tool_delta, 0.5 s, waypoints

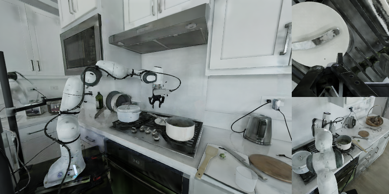R 91 247 935, -1 99 16, -96 4 -27, 57. Camera 459, 0 16 99, 100 1 0

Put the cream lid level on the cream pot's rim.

R486439542516495592501
